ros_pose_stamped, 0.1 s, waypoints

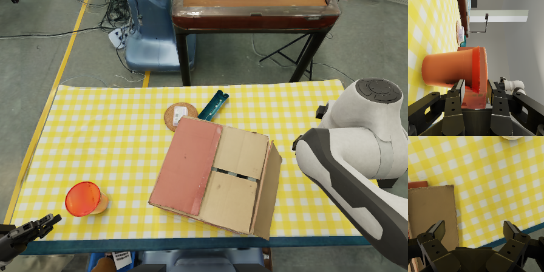R 432 -367 238, -6 -10 -99, -34 -93 12, 85. L 270 472 115, 58 -81 0, 0 0 100, 34. Camera 228 -34 876, 40 0 -91, -1 -100 -1
right_pose: {position: {x: 0.4320, y: -0.3673, z: 0.2385}, orientation: {x: 0.983, y: -0.172, z: -0.019, w: 0.056}}
right_gripper: {position: 0.0847}
left_pose: {position: {x: 0.2703, y: 0.4720, z: 0.1150}, orientation: {x: 0.672, y: 0.216, z: 0.216, w: 0.674}}
left_gripper: {position: 0.0337}

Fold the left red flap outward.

right_pose: {position: {x: 0.4276, y: -0.3625, z: 0.2397}, orientation: {x: 0.987, y: -0.152, z: -0.009, w: 0.050}}
right_gripper: {position: 0.0849}
left_pose: {position: {x: 0.2704, y: 0.4721, z: 0.1150}, orientation: {x: 0.676, y: 0.216, z: 0.219, w: 0.670}}
left_gripper: {position: 0.0339}
